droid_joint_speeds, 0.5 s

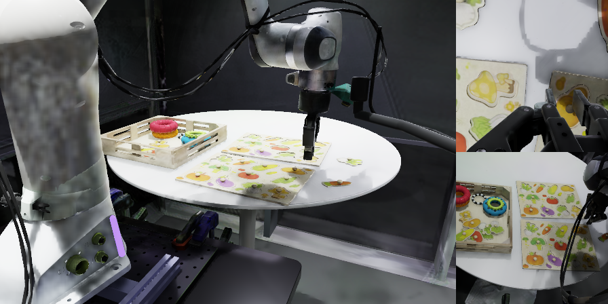R joints -36 34 12 -112 -11 143 -110, 559 -239 51, -2 1 -100, -100 -9 2, 26. Camera -346 -408 371, 86 38 -33, 40 -92 0

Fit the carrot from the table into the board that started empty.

[-0.10, -0.04, -0.06, -0.04, 0.01, 0.03, -0.04, 0.70]
